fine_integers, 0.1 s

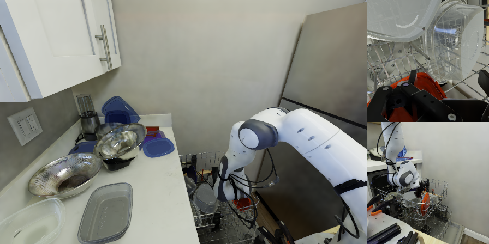R 567 42 -264, 44 -19 -88, 84 -27 48, 88. Camera -89 531 551, 87 -25 -42, -27 -96 1
56671,4220,-26399,21831,15725,3504,8751

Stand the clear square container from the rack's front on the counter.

57292,4341,-26186,21776,15657,3640,8760
